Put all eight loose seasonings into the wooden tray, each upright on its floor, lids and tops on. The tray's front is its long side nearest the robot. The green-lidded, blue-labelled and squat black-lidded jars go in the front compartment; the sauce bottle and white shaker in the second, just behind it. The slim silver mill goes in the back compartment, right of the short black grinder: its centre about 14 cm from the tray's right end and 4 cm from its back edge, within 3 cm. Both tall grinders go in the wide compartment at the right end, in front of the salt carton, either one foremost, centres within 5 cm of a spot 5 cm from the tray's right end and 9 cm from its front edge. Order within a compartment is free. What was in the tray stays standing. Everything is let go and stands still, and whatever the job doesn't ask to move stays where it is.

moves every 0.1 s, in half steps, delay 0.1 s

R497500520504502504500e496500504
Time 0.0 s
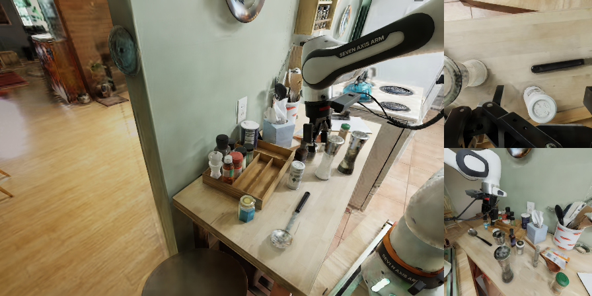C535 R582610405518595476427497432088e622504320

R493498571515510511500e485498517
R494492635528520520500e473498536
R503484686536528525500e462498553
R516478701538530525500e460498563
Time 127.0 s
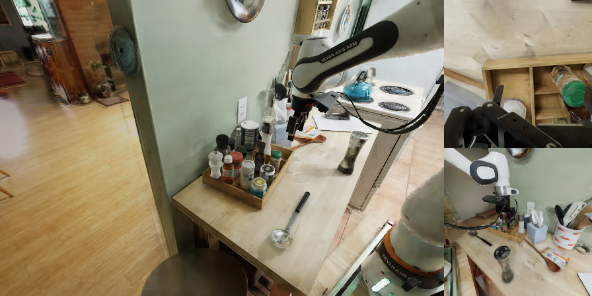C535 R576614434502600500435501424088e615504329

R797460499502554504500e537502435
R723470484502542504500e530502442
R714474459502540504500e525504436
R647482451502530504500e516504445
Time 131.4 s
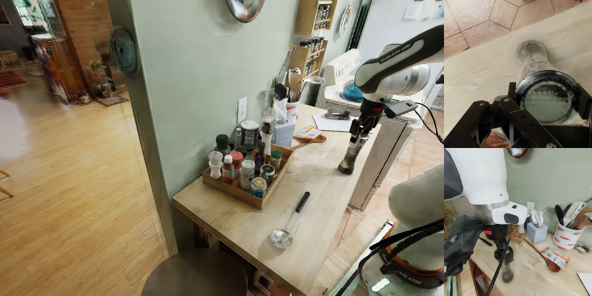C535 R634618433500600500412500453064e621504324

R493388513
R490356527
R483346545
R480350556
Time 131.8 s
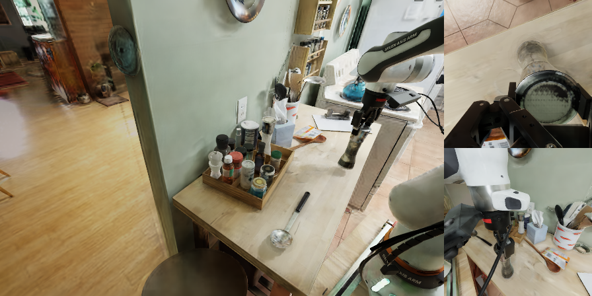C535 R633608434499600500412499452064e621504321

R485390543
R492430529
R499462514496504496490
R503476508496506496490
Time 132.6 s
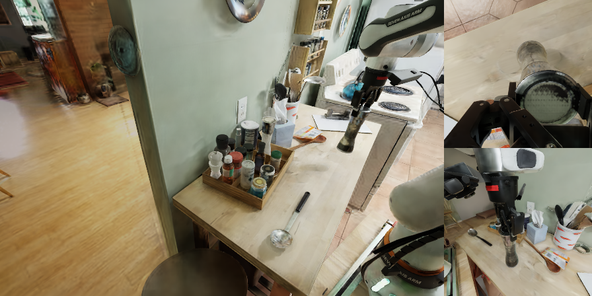C535 R630593440499600500413499451064e621504322

R506492502
R508498499
R508502497
R506504498
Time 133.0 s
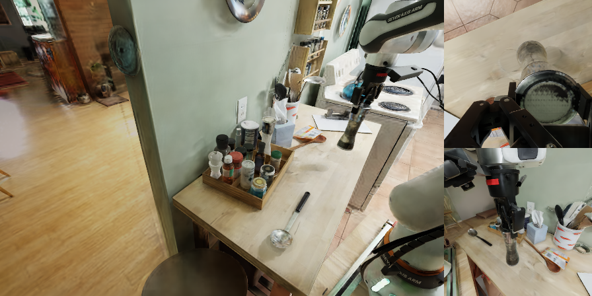C535 R630591441499600500412500453064e621504322

R504502498
hold
hold
hold
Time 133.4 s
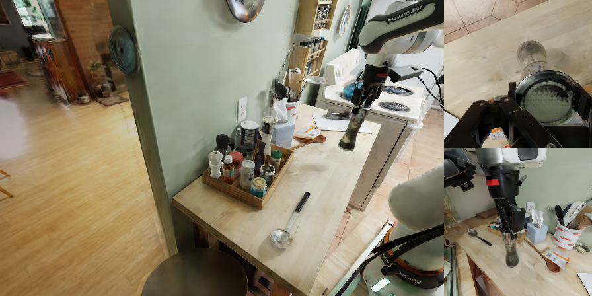C535 R631591441500600500412500453064e620504323

hold
R465506513500492500490e497500512
R377516545500470500490e485500545
R257534572500444498490e466500583
R282530568500450500490e470502578
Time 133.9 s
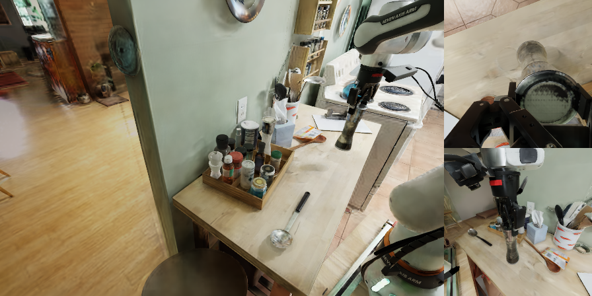C535 R623592442502600500415501447064e619504324

R218546560500440504490e449506598
R208554537498438506490e439512597
R283540528501454508490e451510574
R329532514499462508490e460512559
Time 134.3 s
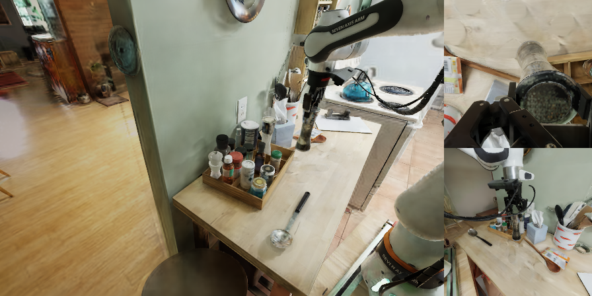C535 R581599448503600500435502424064e613504335

R415516516500480506490e478508536
R463504519500488506490
R487498517503492508490
R495496514503494508490
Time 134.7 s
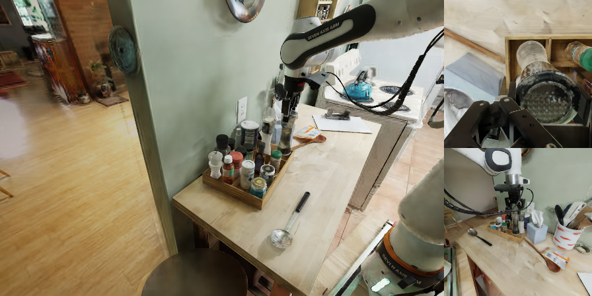C535 R566602448503600499443501418064e609505341

R495496512501494508490
R493496511501494508490
R493498509500496506490
R492500505
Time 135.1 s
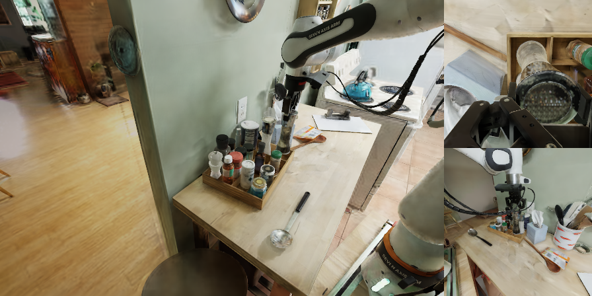C535 R566602449501600500444500417063e609505341

R494502502
R496502500
hold
hold
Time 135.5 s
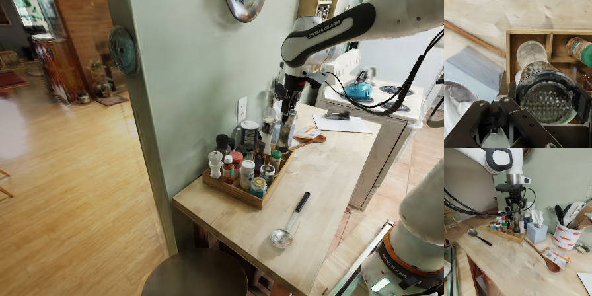C535 R565602450500600500445500417063e609505342

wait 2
R498530500
R496558502
R498582500
R502594496
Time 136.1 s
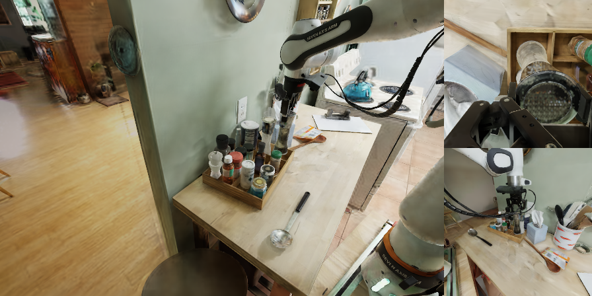C535 R565605451500600500445500417063e608506343

R503572492
R503544490
R503516490
R501502490
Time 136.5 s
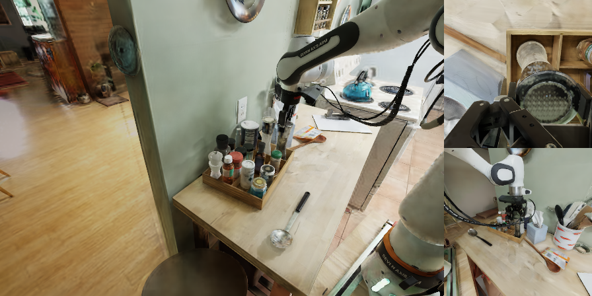C535 R565616451500600499445500417063e606507347

R501498490
R503498488
R503500488
R503502488
R503502488500500500519
R503502490500500500519
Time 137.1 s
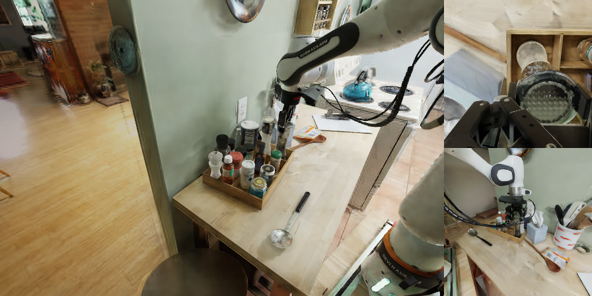C535 R565616451500600500445500417063e606507347

R501502490500500500519
R501502492500500500512
R503506490
R503508492
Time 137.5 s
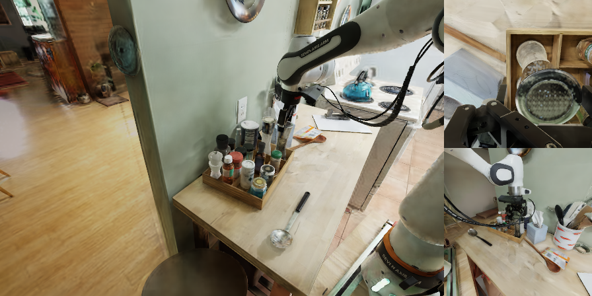C535 R565616451500600500445500417082e606507346

R502506494
R500504498
hold
hold
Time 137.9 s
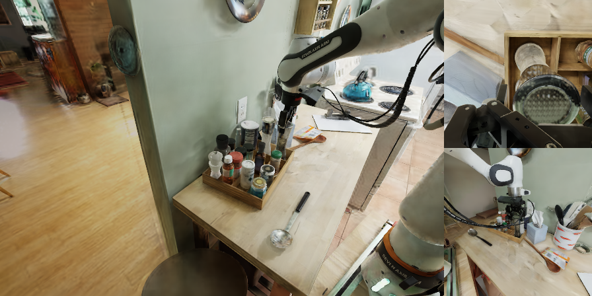C535 R565617450500600500445500417082e607506345

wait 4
R500464500
R500428502
R502396500
R502378498
R504374498498500498506
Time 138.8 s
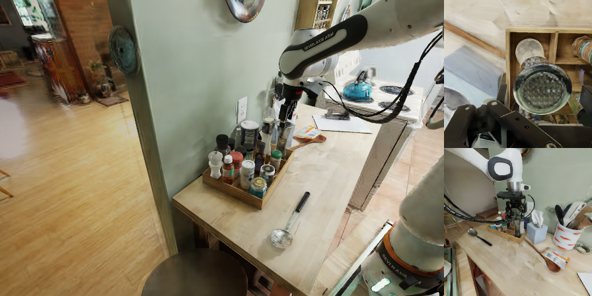C535 R564608450499600501445500416082e608506343

R506378498496500496506
R508418499496502496505
R508456501496502496500
R508486503496502494500
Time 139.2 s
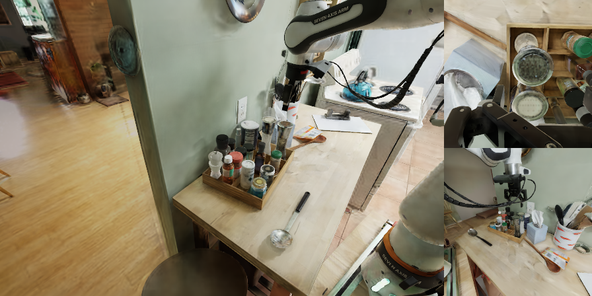C535 R564591450498600502445500416088e610505338

R508502503496502494500
R508502503496502494500
R508502503496502494500
R506502506496502494500
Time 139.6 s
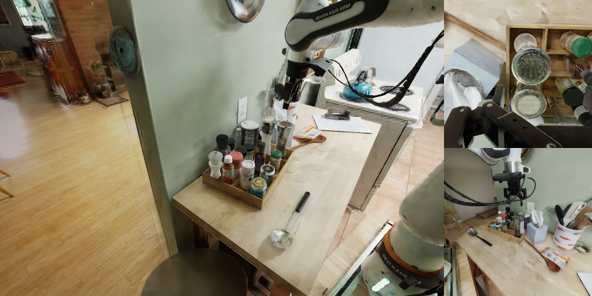C535 R564590449498600501446500416088e610505338

R507500510
R505500510
R502500506
hold
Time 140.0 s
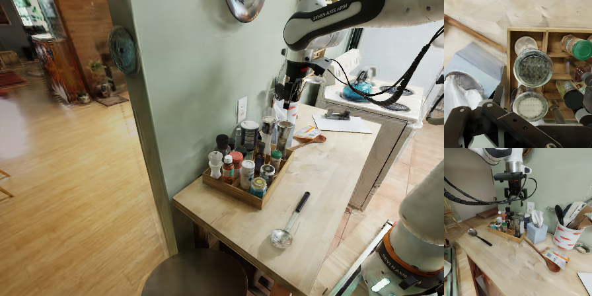C535 R565590450500600500445500416088e610505340

hold
hold
hold
hold
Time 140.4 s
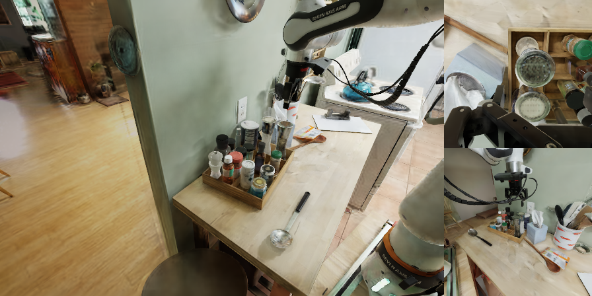C535 R565590450500600500445500417088e609505340

hold
hold
hold
hold
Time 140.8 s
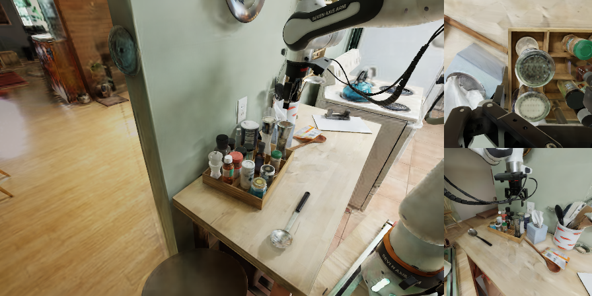C535 R565590450500600500445500417088e609505340

hold
hold
hold
hold
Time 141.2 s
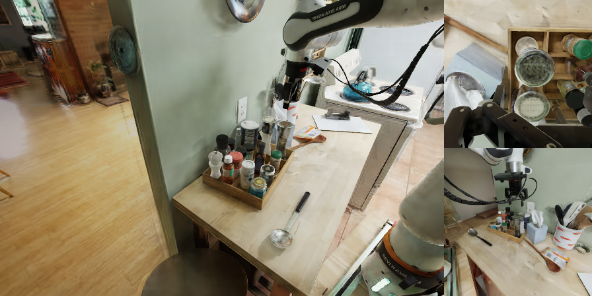C535 R565590450500600500445500417088e609505340

hold
hold
hold
hold
